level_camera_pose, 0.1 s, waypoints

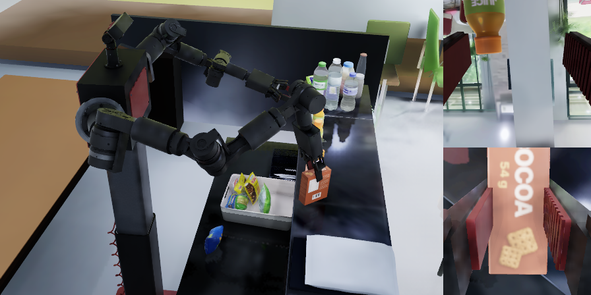R 313 979 1275, 26 95 15, 48 0 -88, 29. L 313 941 1737, 91 26 -33, 36 -7 93, 63. Camera 1513, 0 56 83, 100 0 0
R578745569526595515548500412029 L578735684591526467536493593063

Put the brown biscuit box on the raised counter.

R578745569527595514548500412025 L578735684591527467536493593064
